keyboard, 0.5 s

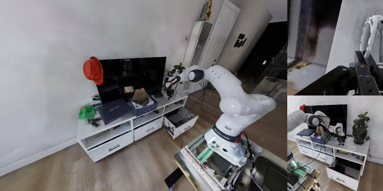R 424 699 1042, 9 99 -5, -65 10 76, 6. Camera 1242, 1 54 84, 100 -2 0

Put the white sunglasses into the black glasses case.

> a68 r64 w65 i15 e11 j11 x6
